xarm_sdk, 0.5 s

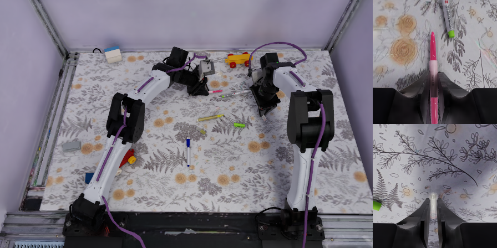R 422 -261 24, 17 8 -98, 33 -94 -2, 10. L 525 -53 20, 9 -85 -53, -99 -11 0, 10. Camera -180 -15 978, 50 4 -87, 2 -100 -3
right.set_servo_cartesian([422.1, -261.4, 24.0, -178.7, -10.7, 19.0])
right.set_gripper_position(100)
left.set_servo_cartesian([525.1, -52.8, 20.2, 179.5, -58.2, -83.5])
left.set_gripper_position(99)

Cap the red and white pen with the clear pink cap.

right.set_servo_cartesian([424.3, -208.2, 78.9, -163.5, -18.0, -3.1])
right.set_gripper_position(0)
left.set_servo_cartesian([483.8, -26.2, 83.4, 172.6, -59.8, -67.6])
left.set_gripper_position(0)
